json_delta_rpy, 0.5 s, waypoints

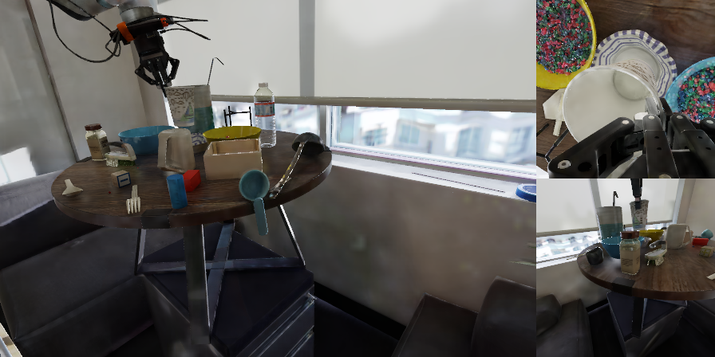R 611 146 185, 12 -17 -98, -64 74 -20, 7. Camera 70 -610 241, 75 55 -37, 58 -81 -5

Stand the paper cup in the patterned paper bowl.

{"arm": {"position": {"x": 9.5, "y": -2.6, "z": -57.1}, "rotation": {"roll": -0.9, "pitch": -2.1, "yaw": 0.7}}}
